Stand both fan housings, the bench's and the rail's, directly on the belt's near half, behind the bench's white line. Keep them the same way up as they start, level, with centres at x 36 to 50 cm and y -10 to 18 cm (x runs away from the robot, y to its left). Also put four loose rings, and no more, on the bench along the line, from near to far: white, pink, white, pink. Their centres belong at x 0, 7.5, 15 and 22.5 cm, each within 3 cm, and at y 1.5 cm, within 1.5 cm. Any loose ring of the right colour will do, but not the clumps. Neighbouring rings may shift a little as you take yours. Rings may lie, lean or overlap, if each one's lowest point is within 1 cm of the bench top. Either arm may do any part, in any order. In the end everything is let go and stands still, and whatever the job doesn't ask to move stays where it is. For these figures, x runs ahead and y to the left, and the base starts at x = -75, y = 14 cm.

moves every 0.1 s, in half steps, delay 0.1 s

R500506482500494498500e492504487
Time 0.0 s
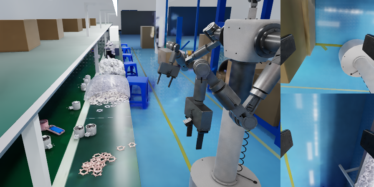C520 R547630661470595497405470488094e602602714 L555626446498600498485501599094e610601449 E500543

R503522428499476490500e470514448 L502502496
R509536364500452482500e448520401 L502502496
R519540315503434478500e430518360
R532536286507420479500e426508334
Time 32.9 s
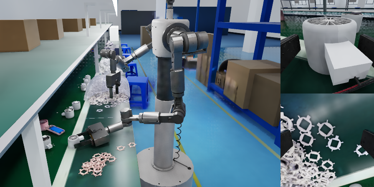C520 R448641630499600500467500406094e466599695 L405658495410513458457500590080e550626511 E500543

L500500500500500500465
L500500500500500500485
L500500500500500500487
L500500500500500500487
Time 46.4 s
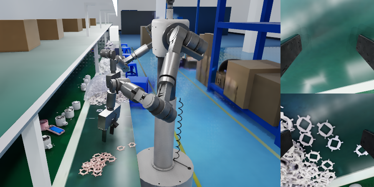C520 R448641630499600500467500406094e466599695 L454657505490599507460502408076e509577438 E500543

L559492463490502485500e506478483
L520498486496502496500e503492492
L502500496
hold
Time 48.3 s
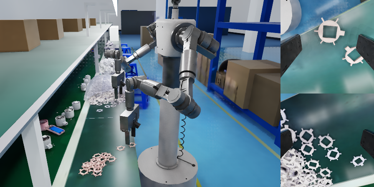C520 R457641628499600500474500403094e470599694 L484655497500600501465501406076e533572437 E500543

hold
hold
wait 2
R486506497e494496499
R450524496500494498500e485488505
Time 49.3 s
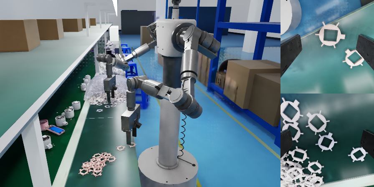C520 R439650628500600500482500402094e466595696 L485655497500600501466501406076e535572437 E500543

R472510509e493492503
R496502501
hold
hold
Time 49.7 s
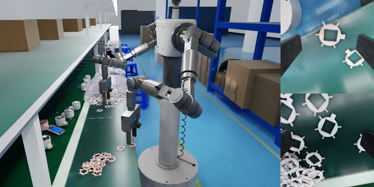C520 R433653630500600500482500402094e464593697 L485655497500600501466501406076e535572437 E500543

hold
R500512498500500500495 L502508500500500500495
R500524498502500500495 L502514498500500500495
R500526498500500500492 L500516498500500500492e519540516
R502528498500500500492 L500516498500500500492e522550521
R502528498500500500492e520520490 L504518503
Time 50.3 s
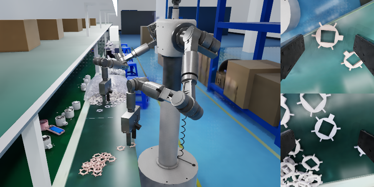C520 R432657629499600500482500402084e466595697 L485658496500600501465501406065e538576439 E500543

R501528496500500500492e523520488 L502518500
R503524496500500500492 L500518500e518540520
R502520500500500500492 L500518500e522546525
R500514500500500500492 L504516503
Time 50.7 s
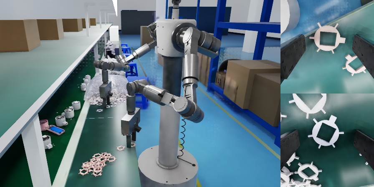C520 R433662629499600500482500402073e468597696 L485661496499600501465501406064e541582441 E500543

R500506500500500500492 L502508500
R500502500500500500492 L500504500500500500495
R500502500500500500492e507506493 L500502500500500500495e505510507
R500502500500500500492e507506493 L500500500500500500492e505510507
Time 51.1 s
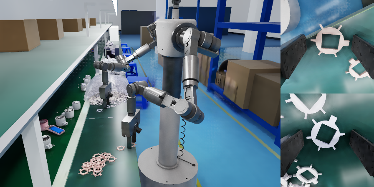C520 R432663629499600500482500402062e469598696 L485663496500600501466501406061e542585443 E500543

R502502500500500500492 L502500500500500498492
R500500500500500500492 L500500500500500500492
R500500500500500500492 L500502498500500500492
R500500500500500500492 L500500498500500500492
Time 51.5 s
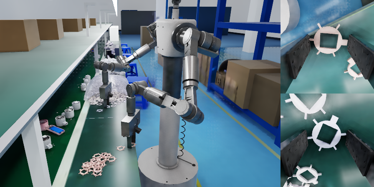C520 R433663629499600500482500402050e470598695 L485663496500600501466501406048e542586444 E500543

R500500500500500500492 L500500502500500500492
R500500500500500500495 L500500500500500500492
R500500500500500500495 L500500500500500500492
R500500500500500500506 L500500500500500500495
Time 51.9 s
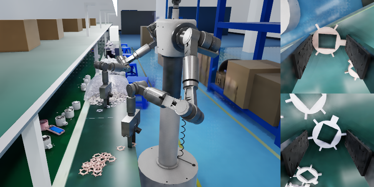C520 R433663629499600500482500402049e470599695 L485663496500600501466501406043e542586444 E500543

L500500500500500500495
R500480500 L500480500500500500506
R500458500 L500458500
R514434482 L492432519
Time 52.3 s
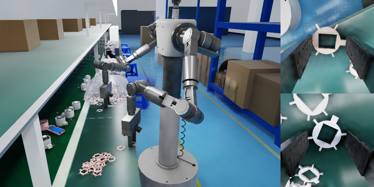C520 R433661629499600501482501402049e469598694 L486660497500600501465501406043e541584443 E500543

R525414466 L484414540
R517446475 L486448528e438430482
R504486493e505500487 L490482500e486484497
Re507506493
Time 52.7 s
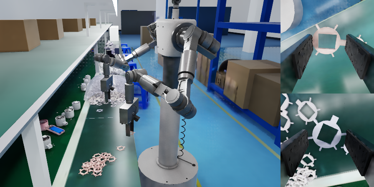C520 R436648624499600500483500402049e467594690 L483647501499600501466501406043e532574440 E500543

hold
hold
hold
R516508473500490498500e506498479
R561528406500468498500e524496429
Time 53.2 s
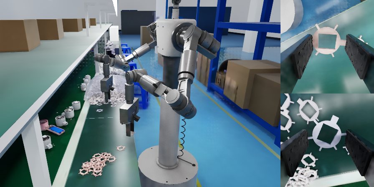C520 R437649624499600500484500401049e469595687 L483648501499600501466501406043e532574441 E500543

R613540341498446498500e547492383
R644540316498436500500e566484362
R639532342500442502500e567480377
R598518397500462502500e551482418
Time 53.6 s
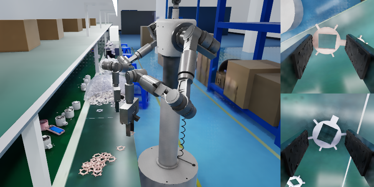C520 R460657592500600500523500403049e477593667 L483648501499600501466501406043e532574441 E500543

R539502459500486502500e521492467
R505498493
hold
hold
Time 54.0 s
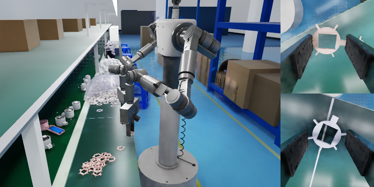C520 R469659582500600500534500406049e483591658 L483648501499600501466501406043e532574441 E500543

hold
R500512502
R501524504
R501518504
R500510502
R500508500
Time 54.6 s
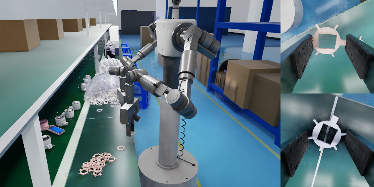C520 R469662583499600500534500406049e484592659 L483648501499600501466501406043e532574441 E500543

R500506500500500500514e515508497
R500502500500500500514e513506496
R500500500500500500505
hold
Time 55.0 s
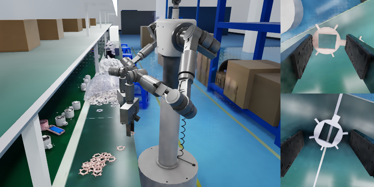C520 R468663584499600500534500406062e485593659 L483648501499600501466501406043e532574441 E500543

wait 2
R500478500
R500458500
R482434511
R461414521
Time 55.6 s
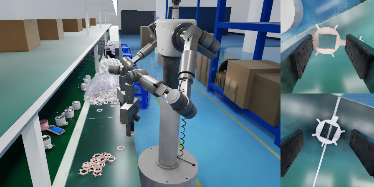C520 R468657584499600500534500406063e483592659 L483648501500600501466501406043e532574441 E500543

R473446513
R491488504
hold
hold
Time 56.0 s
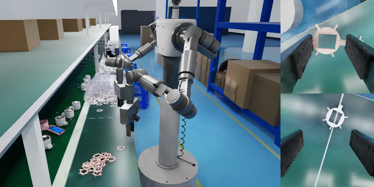C520 R464648586499600500534500406063e477588661 L483648501500600501466501406043e532574441 E500543

hold
R473506511500506500500e490498508
R409524539500522498500e468492528
R342542575502538498500e447486551
R310544603502546500500e438480563
R325536608500542502500e444482564
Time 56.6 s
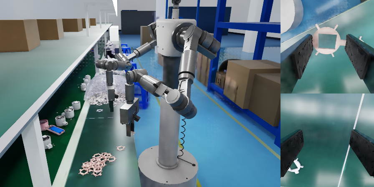C520 R441655597500600501515501401063e472587666 L483648501500600501466501406043e532574441 E500543

R387520577500528502500e465486544
R456506534500510500500e486494520
R495500505
hold
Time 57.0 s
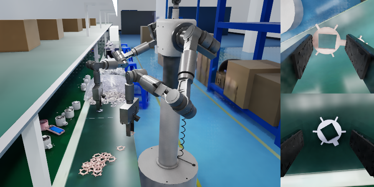C520 R421659611500600501498501400063e465584674 L483648501500600501466501406043e532574441 E500543

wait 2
L493502507500498500500e495506507
L473510525501494504500e487526526
L451518550502490509500e478550549
L434524575504486511500e468570577
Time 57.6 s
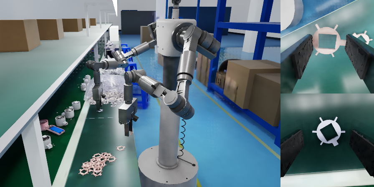C520 R421659611500600501498501400063e465584674 L479649505497600501468500405043e530578446 E500543

L424526597506482513500e466582601
L420526617506478513500e467588626
L425522632507472514500e469588647
L433516642510468510500e478580661
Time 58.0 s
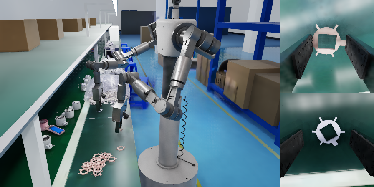C520 R421659611500600501498501400063e465584674 L463655526487599503484501401043e523595468 E500543

L447508644511468506500e484566672
L461500643511466504500e492550676
L475494638510466500500e499532671
L488488630509470496500e502516664
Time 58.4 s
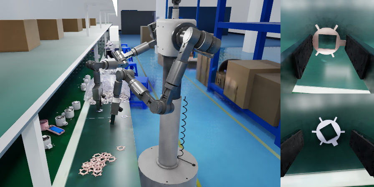C520 R421659611500600501498501400063e465584674 L451656556481598506510508401043e520608504 E500543

L498484612507472495500e506504642
L504482593507478495500e509496618
L505484566505484495500e510494585
L504490540502490498500e504494550
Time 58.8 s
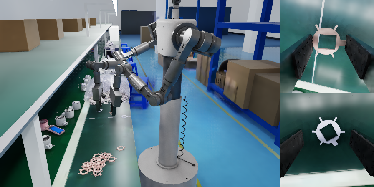C520 R421659611500600501498501400063e465584674 L451653578483598508529513405043e521610531 E500543

L503494517e503498517
hold
hold
hold
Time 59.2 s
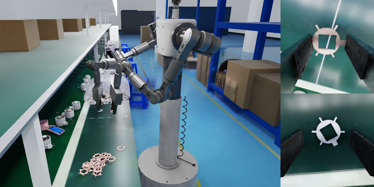C520 R421659611500600501498501400063e465584674 L451652582483598509532514406043e522609537 E500543

hold
L500512498
L501524496
L501528496e491500462
L500526498e486498456
L501522496
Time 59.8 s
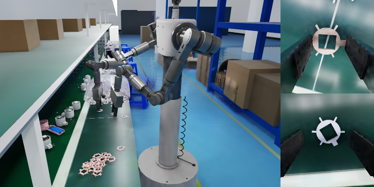C520 R421659611500600501498501400063e465584674 L452658581484598508533513406043e522610533 E500543

L500516498
L500510500
L500504500500500500520e489496484
L500502500500500500520e489494484
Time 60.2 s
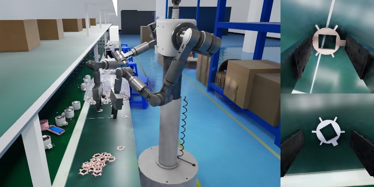C520 R421659611500600501498501400063e465584674 L452660580484598508532513406050e522610530 E500543

L498500500500502500506
hold
hold
hold
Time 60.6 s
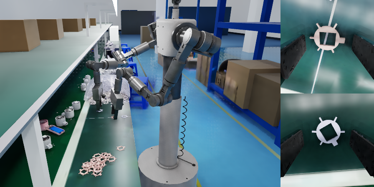C520 R421659611500600501498501400063e465584674 L452661581484598508532513406063e520610528 E500543

L500480500
L500460500
L504438482
L507422463
L507418456e468480465
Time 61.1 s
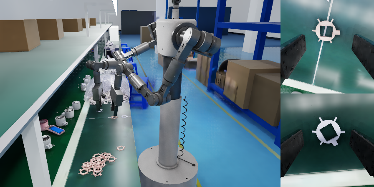C520 R421659611500600501498501400063e465584674 L453648577483598509531514406063e517607527 E500543

L507418456e465474462
L503454472
L499490494
hold
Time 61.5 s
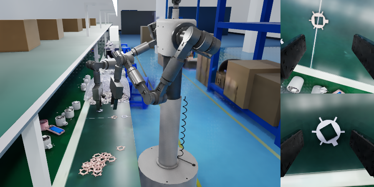C520 R421659611500600501498501400063e465584674 L453638571483598509531514406063e513605522 E500543

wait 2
L502510478501494496500e506504489
L508536420500480490500e521516455
L516564348499466484500e541526414
L527576289500454482500e562530384
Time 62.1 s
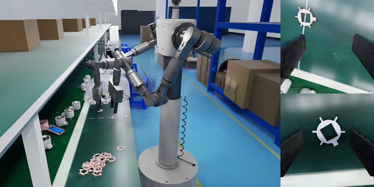C520 R421659611500600501498501400063e465584674 L454643559488599507542512410063e516607515 E500543

L540572253498446481500e575524370
L554554248495446485500e580512371
L556532266494450491500e578502383
L551514312493460495500e565496409
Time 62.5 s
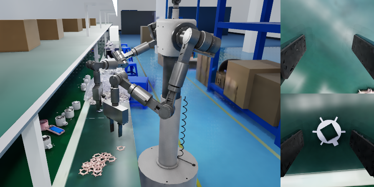C520 R421659611500600501498501400063e465584674 L463657508498600503574503432063e531611491 E500543

L533502386494476499500e539494445
L512500458498492500500e516496479
L502500492
hold
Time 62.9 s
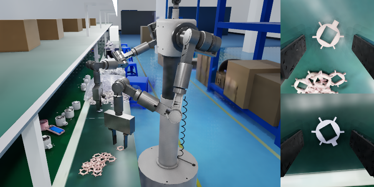C520 R421659611500600501498501400063e465584674 L470658487500600499583500445063e539610479 E500543

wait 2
R500508498 L498510502
R501516496 L497520504
R500514498 L498514502
R500514500 L500512500
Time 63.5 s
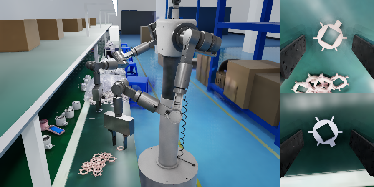C520 R421660610500600500498500400063e465584673 L469660487500600500584500445063e539611479 E500543

R500516500 L500516500
R500510500 L500510500
R500504500e511508494 L500504500
R500504500e513510495 L498504500
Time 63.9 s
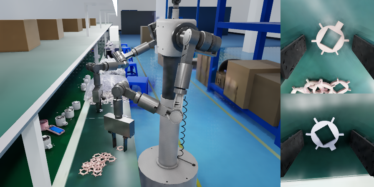C520 R421663610499600500498500400063e466585673 L469662487500600500584500445063e540611480 E500543

R502502498500502500495 L500502500500500500495
R502500500500502500495 L500500500500500500495
R502500500500500500492 L500500500500500500492
R500500500500500500492 L500500500500500500492
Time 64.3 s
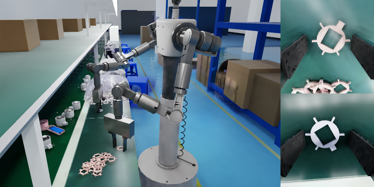C520 R421663610499600500498500400057e467586672 L469663488500600500583500445057e540611480 E500543

R500500500500500500492 L500500500500500500492
R500500500500500500492 L500500500500500500492
R500500500500500500492 L500498500500500500492
R500500500500500500492 L500498500500500500495
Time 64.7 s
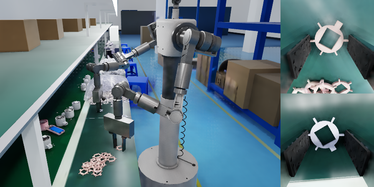C520 R421663610499600500498500400045e467586672 L469663488499600500583501445049e540611480 E500543

R500500500500500500492 L500500500500500500495
R500500500500500500492 L500500500500500500506
R500500500500500500495
R500500500500500500495
